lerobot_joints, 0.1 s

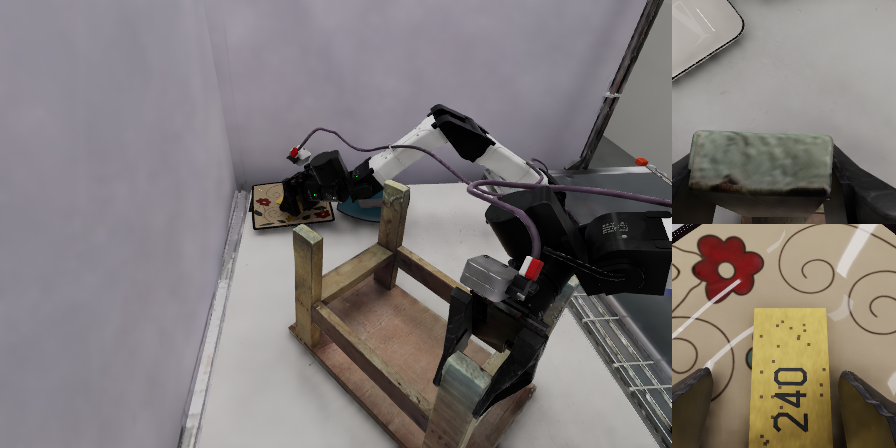R joints -4 148 107 19 31 12, 658 -431 28, 76 -57 -31, -60 -80 0, 61. L joints -26 95 78 -22 -60 -34, 432 247 229, 73 61 -32, 63 -77 -2, 48. Camera 583 472 644, -5 -79 -61, -100 6 0
{"right_j1.pos": -4.0, "right_j2.pos": 147.6, "right_j3.pos": 106.7, "right_j4.pos": 19.2, "right_j5.pos": 31.4, "right_j6.pos": 11.6, "right_grip.pos": 72, "left_j1.pos": -26.1, "left_j2.pos": 95.0, "left_j3.pos": 78.1, "left_j4.pos": -22.5, "left_j5.pos": -60.3, "left_j6.pos": -33.6, "left_grip.pos": 56}

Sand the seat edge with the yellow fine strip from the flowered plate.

{"right_j1.pos": -4.5, "right_j2.pos": 148.4, "right_j3.pos": 106.8, "right_j4.pos": 20.2, "right_j5.pos": 30.7, "right_j6.pos": 10.9, "right_grip.pos": 74, "left_j1.pos": -26.1, "left_j2.pos": 95.0, "left_j3.pos": 78.1, "left_j4.pos": -22.5, "left_j5.pos": -60.3, "left_j6.pos": -33.6, "left_grip.pos": 6}
